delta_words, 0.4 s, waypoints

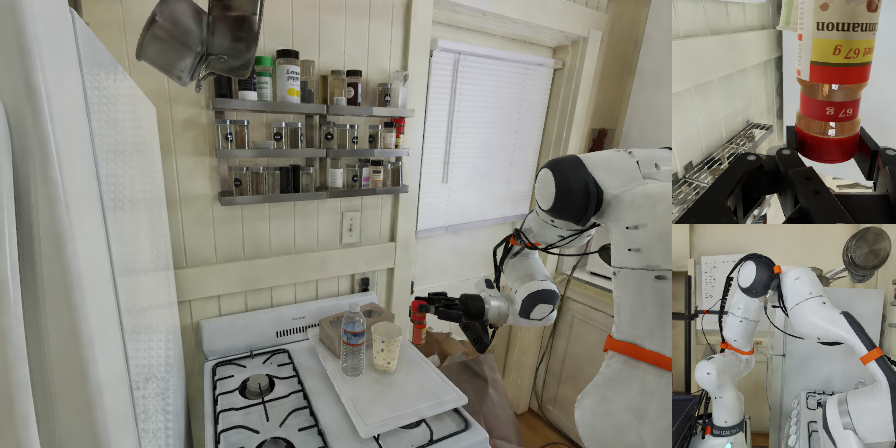R 233 411 803, -100 -6 1, -1 -3 -100, 43. Camera 659, 0 23 97, 100 -1 0

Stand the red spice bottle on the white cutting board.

R left 2 down 51 away 18 tipaway 2 ccw 1 tipright 2 close 40
